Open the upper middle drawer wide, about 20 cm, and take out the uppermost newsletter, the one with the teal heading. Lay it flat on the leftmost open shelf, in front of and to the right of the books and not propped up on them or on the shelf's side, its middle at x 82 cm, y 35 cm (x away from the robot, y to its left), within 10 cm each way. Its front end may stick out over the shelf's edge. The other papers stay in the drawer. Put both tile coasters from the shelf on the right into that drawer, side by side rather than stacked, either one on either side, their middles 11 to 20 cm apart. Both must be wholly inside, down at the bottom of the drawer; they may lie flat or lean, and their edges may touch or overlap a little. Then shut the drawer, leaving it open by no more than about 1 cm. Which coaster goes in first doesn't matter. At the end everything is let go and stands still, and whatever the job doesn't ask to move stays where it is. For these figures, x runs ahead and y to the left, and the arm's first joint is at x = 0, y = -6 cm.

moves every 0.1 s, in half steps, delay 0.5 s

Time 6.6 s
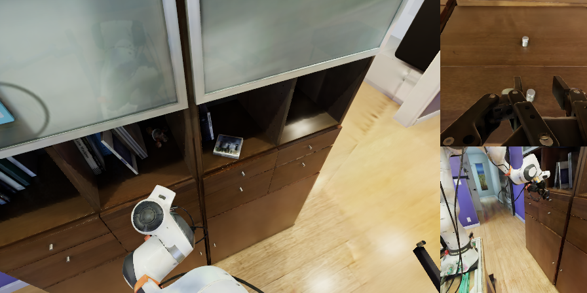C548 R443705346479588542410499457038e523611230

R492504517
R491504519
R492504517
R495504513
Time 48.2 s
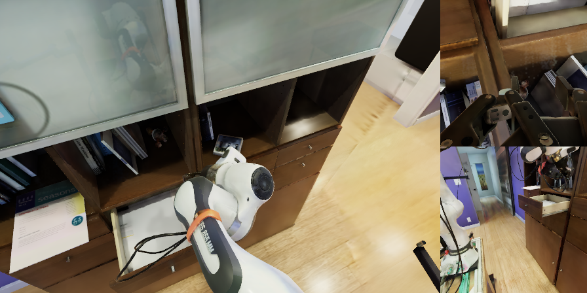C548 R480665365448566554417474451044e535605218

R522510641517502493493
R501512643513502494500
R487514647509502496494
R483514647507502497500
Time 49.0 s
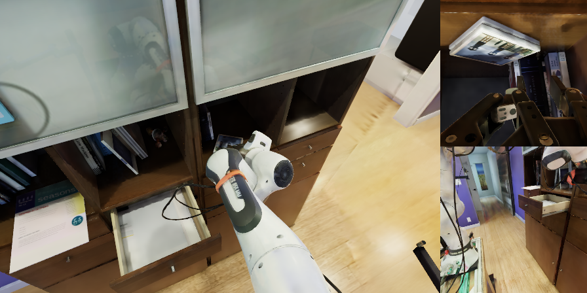C548 R504669399458556572413497451033e535615240

R475508609
R481502571
R484494539
R486486519
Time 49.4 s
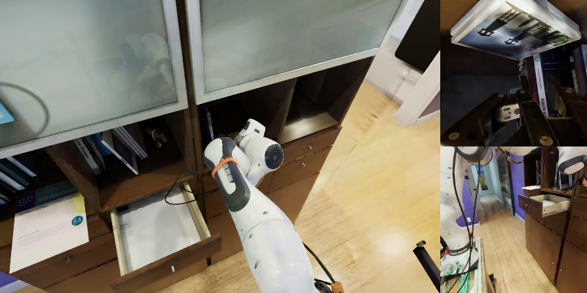C548 R502673418459555573412499452025e532627256

R491484508
R493488503
R494494501
hold
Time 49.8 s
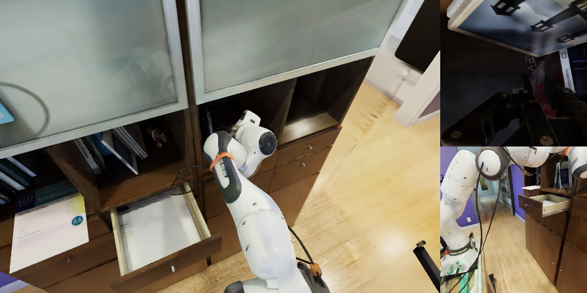C548 R500676432459554573412498452021e530642268

R500504500
R502506499
R504504498
hold
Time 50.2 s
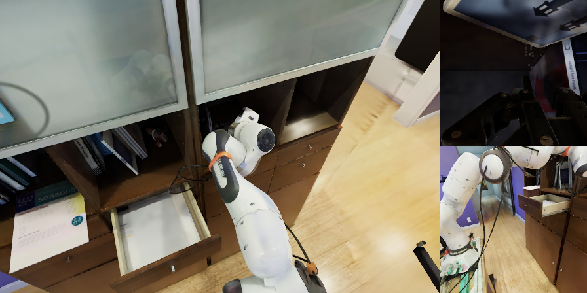C548 R499674434459554573413500451021e530645270

hold
hold
hold
hold
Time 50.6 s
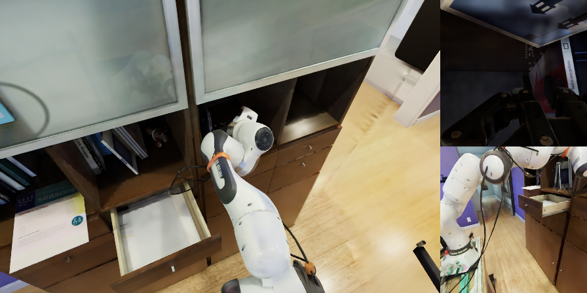C548 R498674434460555573412500452021e529645270

R498516505
R494532511
R491546515
R490550517503500501500
R490534517
R494524516505502502500
R497516514508502503500
R498514512508502503500
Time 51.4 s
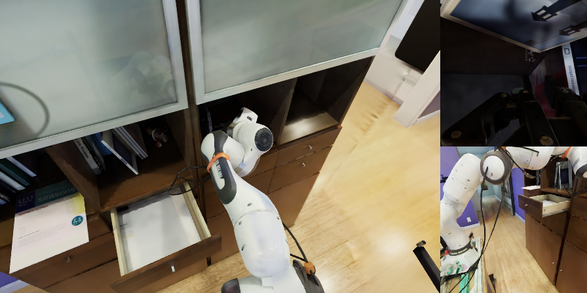C548 R498677434460556573412500452021e529646271

R498508512507502501500
R500510509507500501500
R501516508507500501500
R501522508507500501500
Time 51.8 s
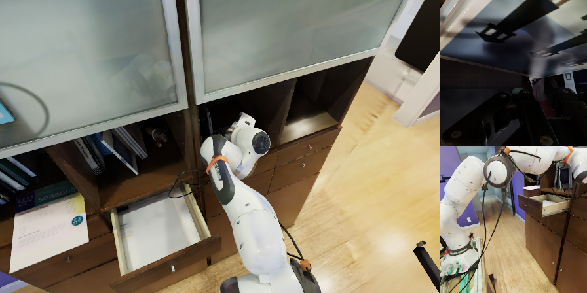C548 R497684435460557571412499452021e529649272

R501528506507500501500
R500526504
R500526504
R501526502
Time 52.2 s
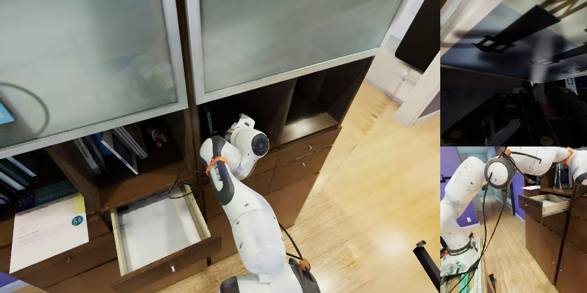C548 R497685435460557572412498452021e529650273

R501524502
R501524502
R501524502
R503524501
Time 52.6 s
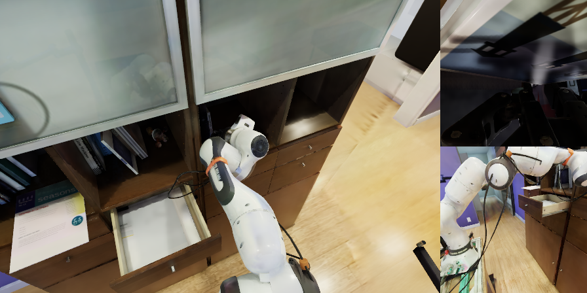C548 R497685436460555573412499453021e529650273

R502524499
R502524499
R502524499
R510524487
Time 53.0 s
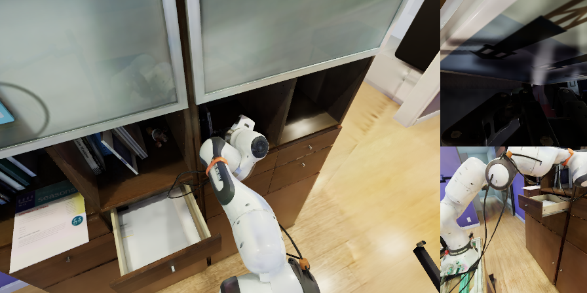C548 R497685436460555574412499453021e529651273

R515524474
R523524462
R530524448
R533524440496498495500
R530526439493498494500
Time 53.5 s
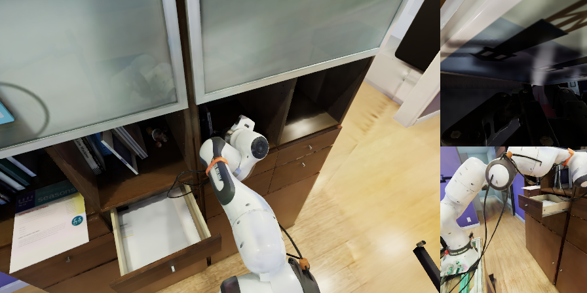C548 R497686436460554574412499453021e529650273

R527526441493498494500
R520526450496498495500
R517528453496498495500
R518528455
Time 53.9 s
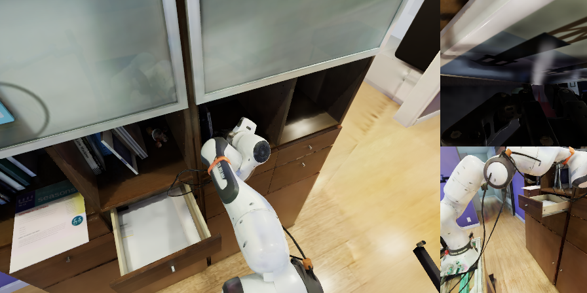C548 R498685435459552575412499453021e530648272

R518528455
R518528455
R518528455
R516528461
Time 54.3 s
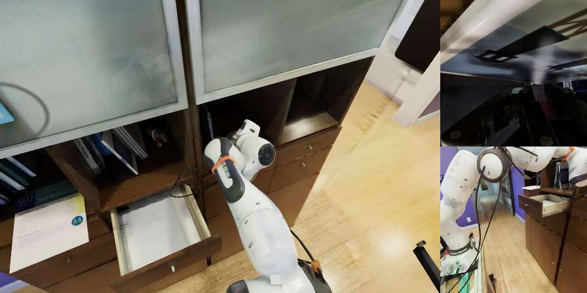C548 R501685431459552575412499452021e532642269

R513528464
R512528468
R510528472
R510528472
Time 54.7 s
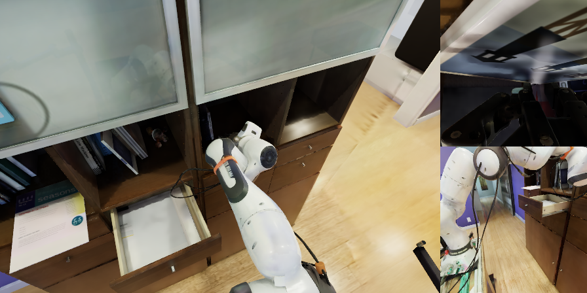C548 R502685428459552574412499452021e533639267

R509528474
R509528474
R509528474
R507502475494500496500
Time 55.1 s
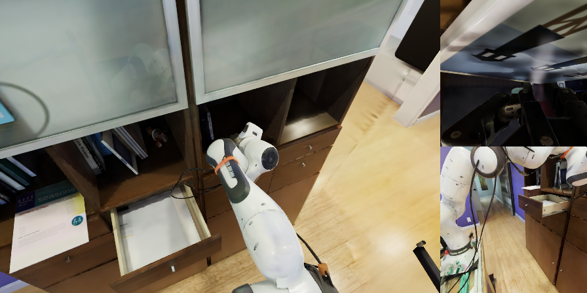C548 R502685427459553574412499452021e534637266

R503476477491500493500
R503450472489500494500
R503426471485502496500
R519422439482508510500
R537428410482516523500
R555444380477520532500
R563456357474522540500
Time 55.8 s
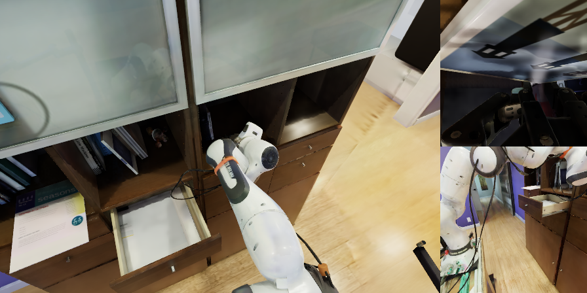C548 R503684426459554574412499452021e533636265

R560468352474522546500
R556476352475522552500
R544492361477520558500
R537504373479520562500
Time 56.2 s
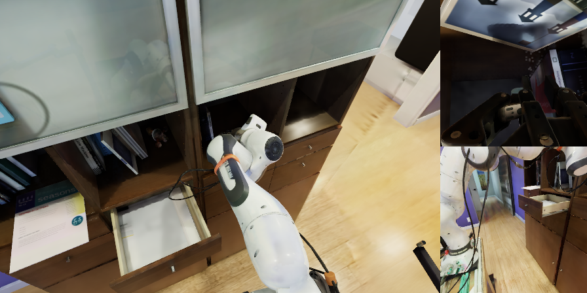C548 R505674422460556572410492457021e534630260

R531512384481520563500
R528516394485518561500
R526516404488518562500
R524516414489518561500
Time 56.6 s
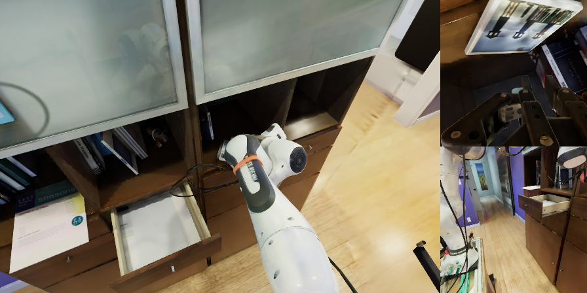C548 R515669407456554572411466470021e538618247

R518516427493520560505
R514518437495520559505
R507522451497522558510
R503526462499522559506
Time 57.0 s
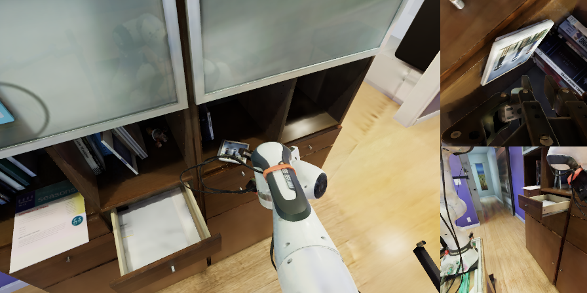C548 R522671394448545573425436486021e541612237

R501530473500524556511
R501532482502526556507
R502534490502526556512
R502538495504526555507
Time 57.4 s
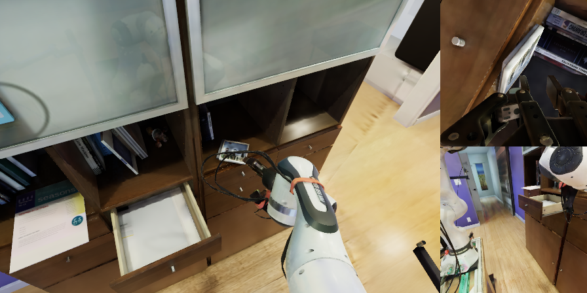C548 R525676387444531577449414498027e543610233

R503526497503518538500
R502514495504512520500
R504498494504506509500
R504488494504504505500
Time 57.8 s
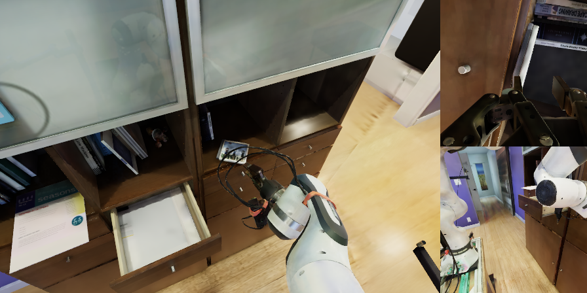C548 R525681385448516584477403504040e543610233

R503488492
R503488492
R503490492
R500494491
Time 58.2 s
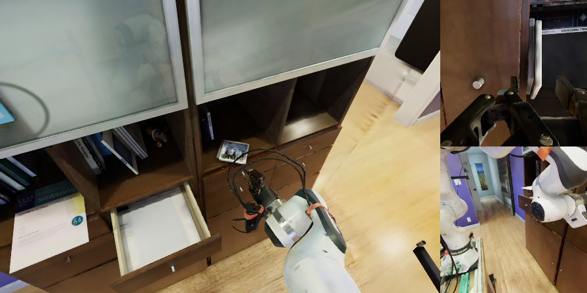C548 R525687385453507588497400506046e544611235

R500496491
R499496494
R498498496
hold
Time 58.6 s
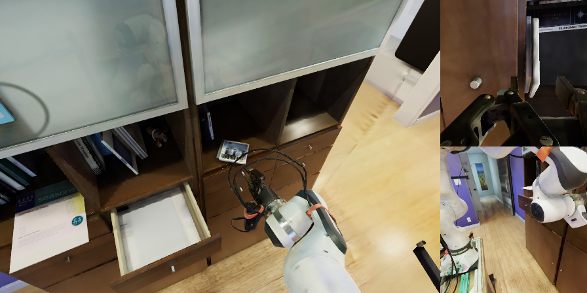C548 R525686385454505589499400505046e544611235

hold
hold
hold
R496502515500500500492
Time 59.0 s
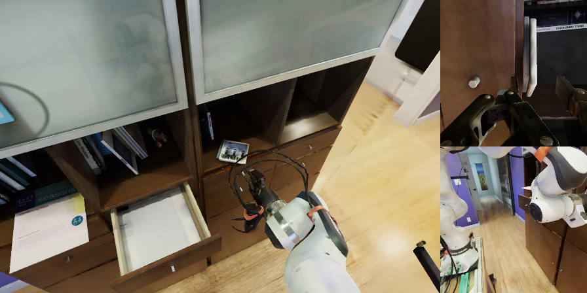C548 R525685384454504589499400504046e544611234

R491504526499500498492
R487504536499500498494
R490504537
R491508541499500498492
R492512543497502499492
R492514543497502499494
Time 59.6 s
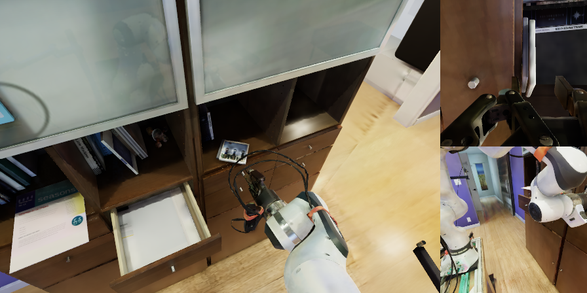C548 R525685384454504589498400504041e544611234

R490514543
R490514543
R490514543
R493514538
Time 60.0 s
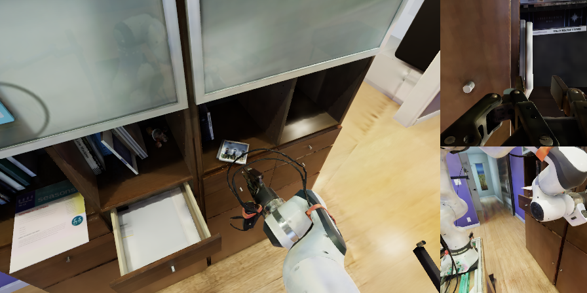C548 R524684386454503589499400503033e543611235

R495514533496502495500
R497514528494502496500
R498514525494502496500
R497514523494502496500
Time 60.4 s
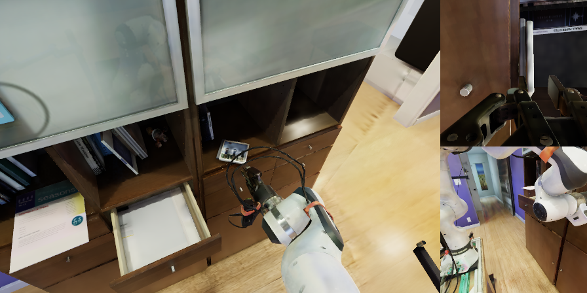C548 R523684388454502589499400502029e544612237

R497514523494502496500
R497512519
R497508514
R501506508
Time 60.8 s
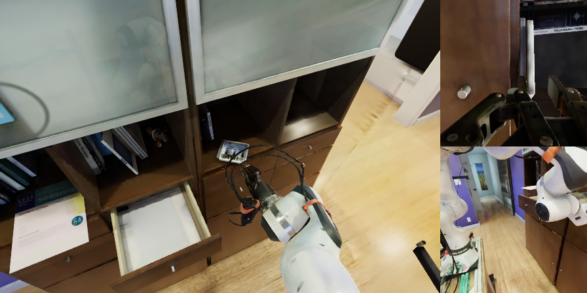C548 R522684390454502589499400502029e544613239

R503502503
R504500500
R503498497
R500498496
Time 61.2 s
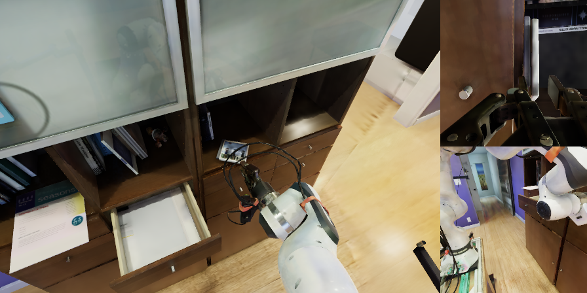C548 R522685392454504589498400504029e543614240

R498498496
R498498494
R498498496
R500498496
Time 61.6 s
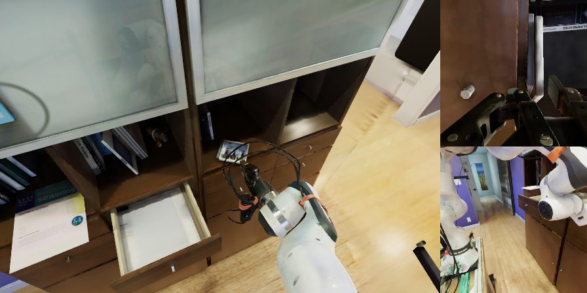C548 R522686393455505589497400504029e543615242

R500498496
R500498496
R498498496
R498498496
R498498496
R498498496
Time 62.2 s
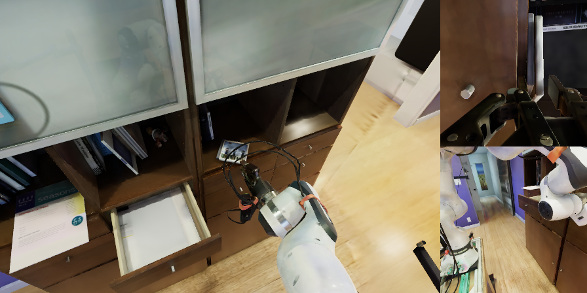C548 R522686393455505589498400505029e543615242

R498498496
R498498496
R498500496
R500500496
R500502496
R500502496
R497504503
R493504509
R491504515
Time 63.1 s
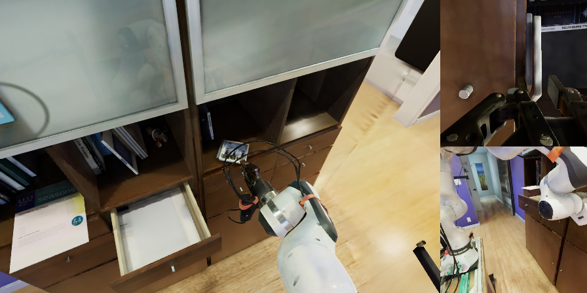C548 R522686393455505589498400504029e543615241

R490504522
R491504526
R491504530
R494504535
R493506538
R496508537
R499510533
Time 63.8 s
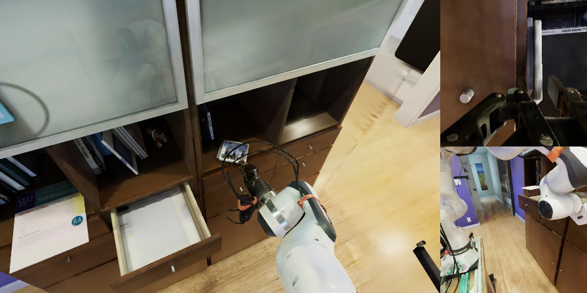C548 R521686393454505589498400505029e543615241

R502510530
R503510527
R502510525
R501508523
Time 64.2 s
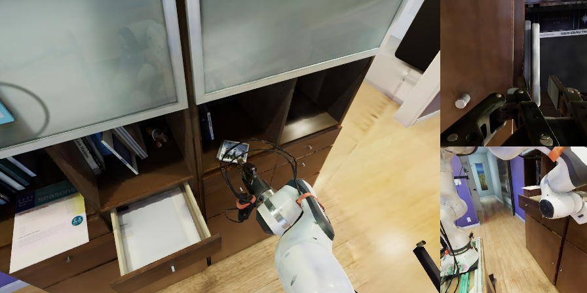C548 R519685394453505588497400504029e543615242

R501506517
R500502509
hold
hold
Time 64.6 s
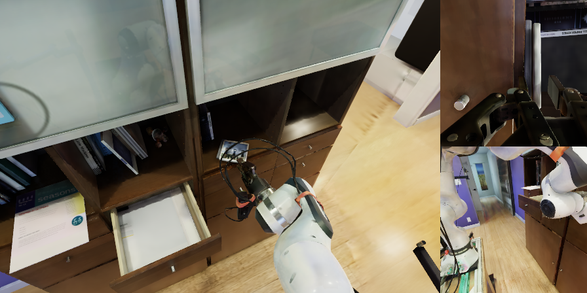C548 R519685395454505588497400504029e543616243

hold
hold
hold
hold
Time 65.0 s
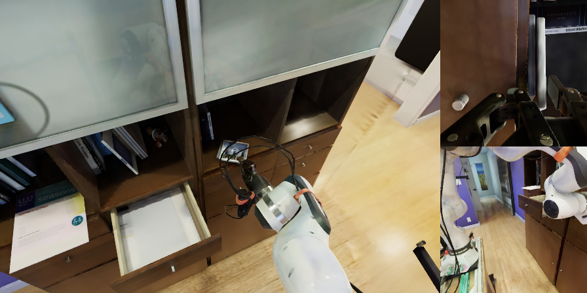C548 R519686398454505589497400504029e543617245

R500502496
R500502496
R500502496
R500502496
R500502496
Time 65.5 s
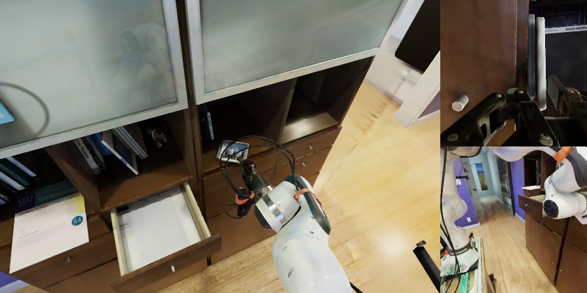C548 R519686398454505589498400505029e543617245

R500502496
R500502496
R500502496
R500502496
R500502496
R500502496
R500502496500500500470
R500502496500500500470
R501500497502500499473
R502498499502500499480
R502498499502500499480
R502498499502500499480
hold
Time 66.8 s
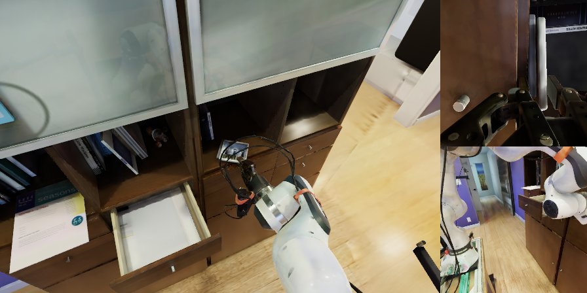C548 R519686398455505589498400505023e543617245

hold
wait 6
R503480497
R504460494
R510446474497498497490
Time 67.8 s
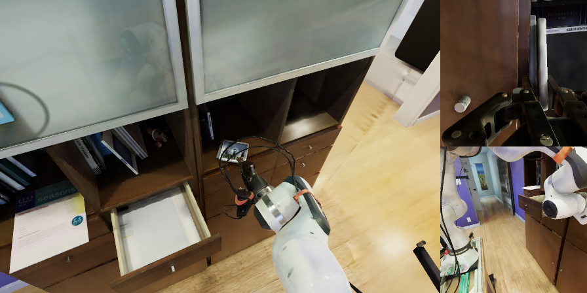C548 R519686398455505589498400504020e542617245

R516434456492496497490
R519428433489494496490
R523424418486492497490
R518432427487494499490
R519434422487494499490
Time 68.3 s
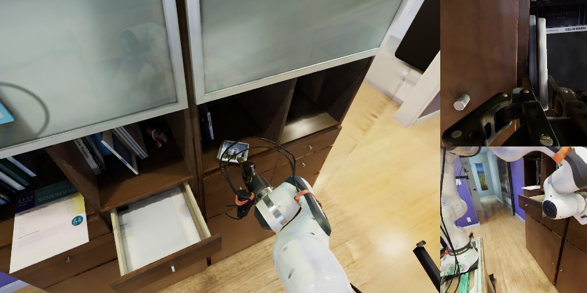C548 R520686397455505589497400504020e543616244

R520436420484494498490
R517442434487494499490
R521436432481494497490
R523432431477492492490
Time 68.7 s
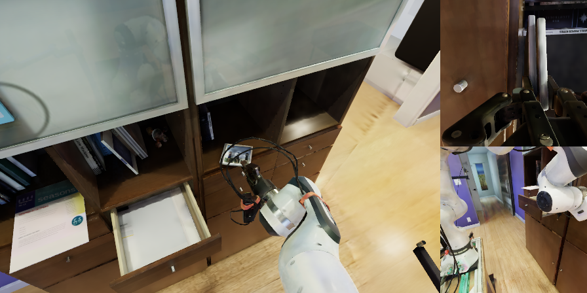C548 R523682389453511588492401508020e543612236

R522428434468490488490
R519424439463490485490
R506424447460490487490
R493430453458490488490
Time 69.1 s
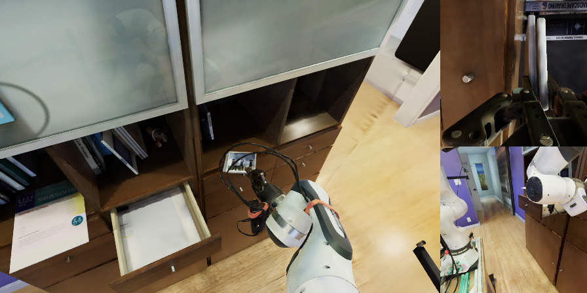C548 R526678378451519585487402515020e542607224

R465442459455490496490
R440450463453488503490
R422454471454488509490
R415454480455490511490
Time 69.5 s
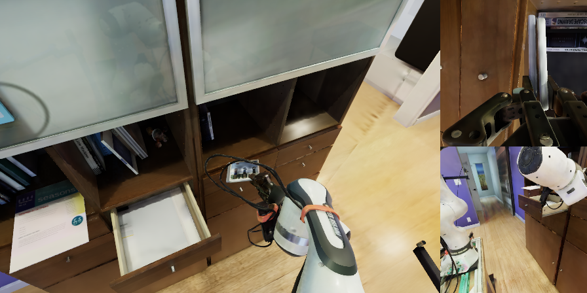C548 R528673367446537576476407529020e541605214

R432454494465496509490
R434454498465496509490
R428454499463494510490
R437456505467496510490
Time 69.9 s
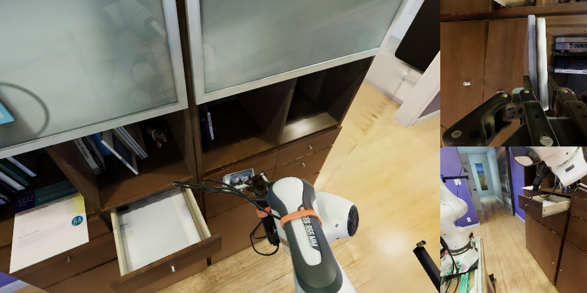C548 R522671358443556559467418547020e540604208

R431458508468496507490
R423462509468496507490
R429462511470498506490
R423464514474498505490
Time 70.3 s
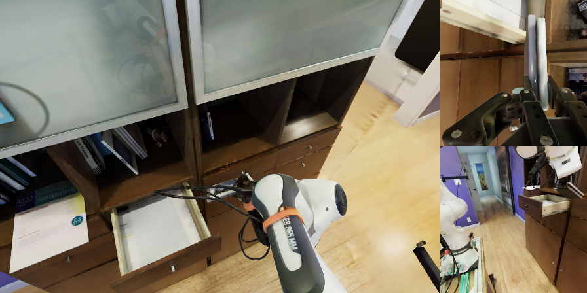C548 R510670351437565543466427560020e539604208

R419464513476498504490
R421466514477500503490
R417466514479500502490
R413468516483502501490
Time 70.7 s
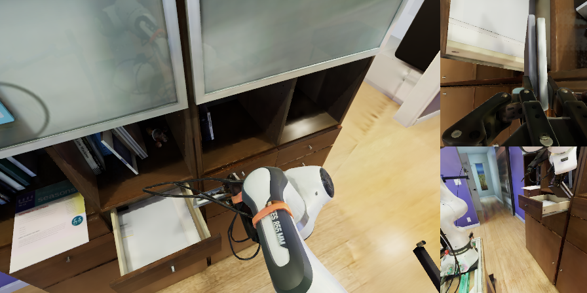C548 R499670347432568528465436569020e539604210

R414468518485502500490
R409470517487504501490
R406470519487504501490
R408472520489506500490
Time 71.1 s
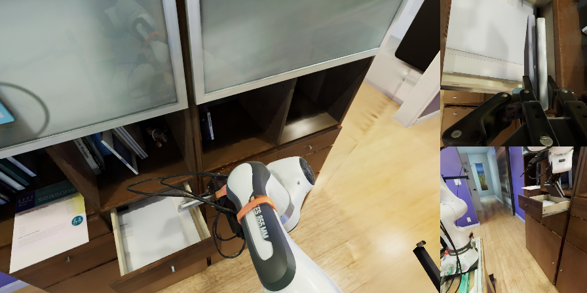C548 R488670344430569518463443574020e538605214

R406472523491506500490
R405472528491506500490
R409472531494508501490
R431470536496510500490
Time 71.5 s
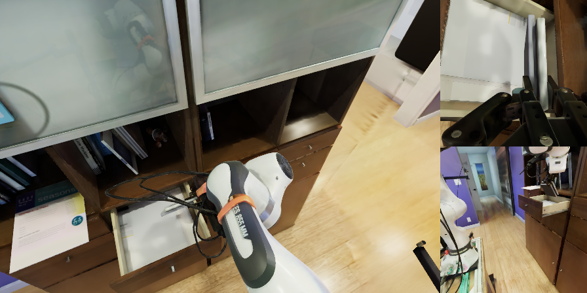C548 R474671341429569511461448576020e537605217

R440470537496510500490
R449468537496510500490
R450466537497510499490
R453466538498510501490
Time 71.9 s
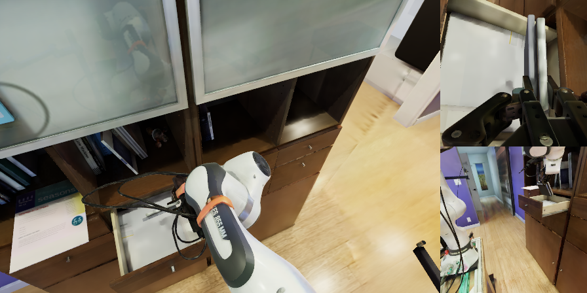C548 R461672338428569505459452578020e535606219

R457466536498510501490
R461466536500510500490
R464466537500510500490
R466466537500510500490
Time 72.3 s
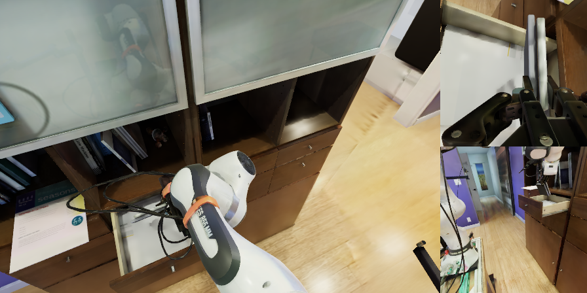C548 R453672337428569502459455579020e534607222

R466466537500510500490
R468466538499512498490
R473466538499512498490
R478466540500512500490
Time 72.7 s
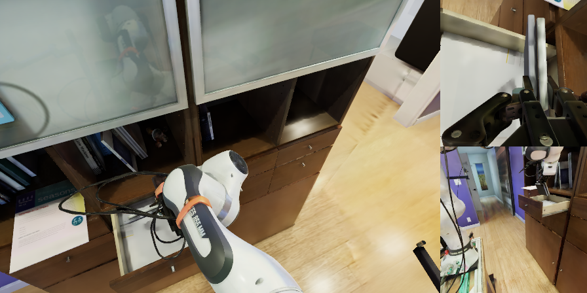C548 R449673336428569501458455579020e533607224

R483464540500512500490
R484464539500512500490
R484464539500512500490
R485464537502510499490
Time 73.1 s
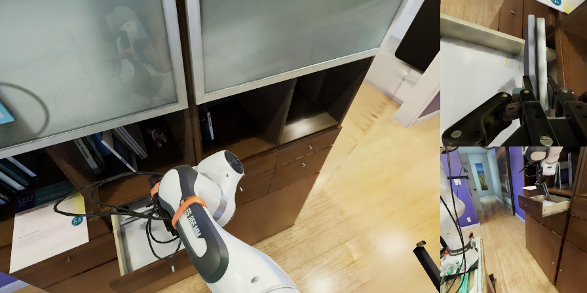C548 R446673336428569500458456579020e533607224

R486466534502510499490
R489474524501508502490
R494482516
R499492507
